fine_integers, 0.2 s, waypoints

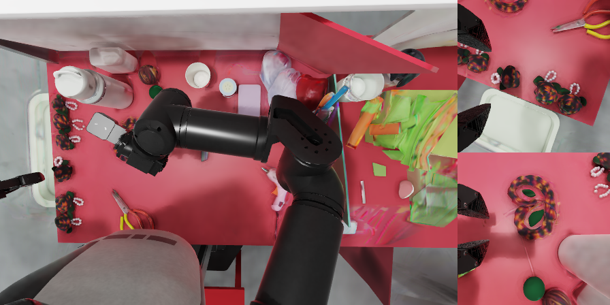R 257 45 81, 7 22 -97, 85 -52 -6, 32. L 147 375 146, -3 -5 -100, -33 94 -4, 78. Camera 296 -203 848, -10 4 -99, -1 -100 -4
25689,4496,8125,-25948,-14498,-2454,3164,14729,37548,14594,5117,-30651,697,7774

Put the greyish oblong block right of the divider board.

25050,2489,8044,-27270,-12361,-2115,3250,14732,37554,14590,5122,-30659,692,7800
